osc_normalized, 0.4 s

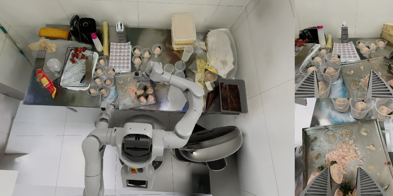R 448 47 132, -3 34 -94, 100 9 0, 63. L 340 260 177, 93 1 -37, 0 -100 -2, 119. Camera -40 -36 1334, 30 0 -95, 5 -100 2

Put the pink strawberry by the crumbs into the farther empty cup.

[-0.009, -0.013, -0.044, 0.000, 0.000, 0.045, 0.17, 0.000, 0.000, 0.000, 0.000, 0.000, 0.000, -0.99]
